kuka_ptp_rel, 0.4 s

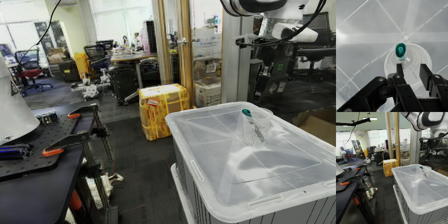R joints 1 60 -12 -67 18 116 27, 717 -64 166, -13 12 -98, 68 74 0, 32. Camera 329 -515 371, 20 90 -40, 96 -25 -10

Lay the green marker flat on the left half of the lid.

PTP_REL {A1 -0.20, A2 2.51, A3 1.01, A4 1.51, A5 -2.76, A6 0.69, A7 -11.60}
GRIP(30.7)
